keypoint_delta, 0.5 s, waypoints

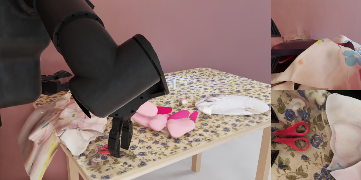R -48 439 733, -7 100 4, 46 0 89, 49. L -309 347 1200, 46 8 89, -4 100 -7, 32. Camera 455, 0 32 95, 100 0 0

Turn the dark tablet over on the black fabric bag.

R500501499520499538480499462 L485468499511528485509520499
